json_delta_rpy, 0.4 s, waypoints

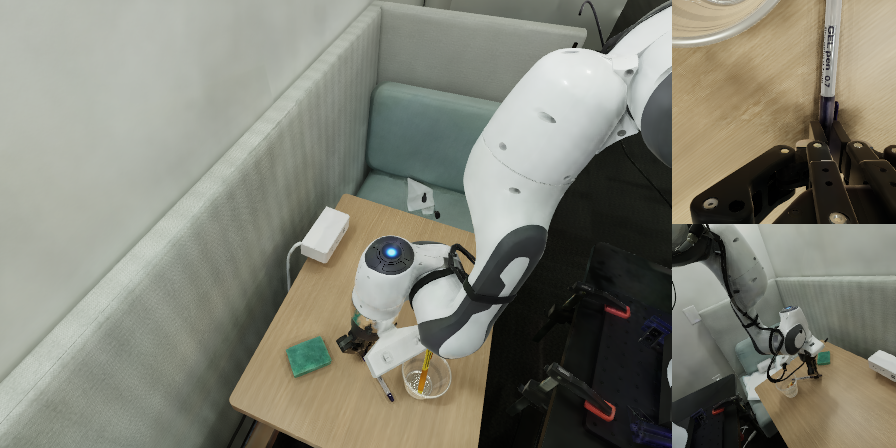R 510 165 17, 1 0 -100, 48 88 0, 10. Camera 410 490 796, 33 -57 -75, -83 -55 5

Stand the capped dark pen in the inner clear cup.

{"arm": {"position": {"x": -24.9, "y": 8.4, "z": 82.6}, "rotation": {"roll": -7.2, "pitch": -6.4, "yaw": -5.9}, "grip": 0.01}}
